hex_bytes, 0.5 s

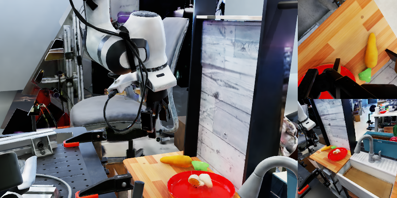R 27 326 909, 12 95 27, 36 -30 88, 88. Camera 470, 0 25 97, 100 0 0

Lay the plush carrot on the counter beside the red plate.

done
